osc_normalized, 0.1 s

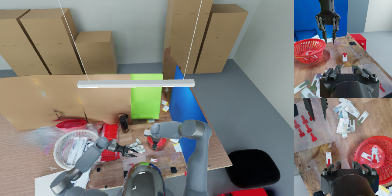R 469 -56 99, 2 1 -100, 99 -16 2, 31. L 410 93 90, -8 -88 -47, -100 9 0, 32. Camera -73 -11 1296, 68 3 -73, 4 -100 0

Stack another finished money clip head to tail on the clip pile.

[0.083, -0.014, 0.011, 0.008, -0.012, -0.019, 0.39, 0.000, 0.000, 0.000, 0.000, 0.000, 0.000, 0.35]
